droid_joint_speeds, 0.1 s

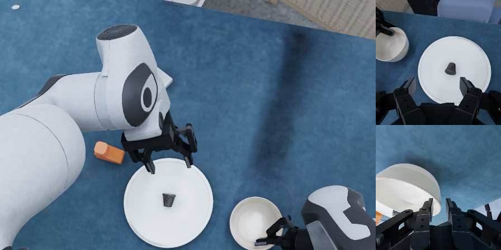R joints -10 7 6 -155 51 132 -38, 318 -168 60, -19 60 -78, -85 -50 -17, 22. L joints -21 13 11 -129 -32 115 125, 419 76 131, -41 -38 -83, -40 89 -21, 70. Camera 233 -22 1090, 28 9 -96, 30 -95 0

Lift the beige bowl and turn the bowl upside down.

[0.00, 0.00, 0.00, 0.00, 0.00, 0.00, 0.00, 1.00, 0.29, 0.40, 0.02, 0.56, -0.30, -0.83, 0.03, 0.18]
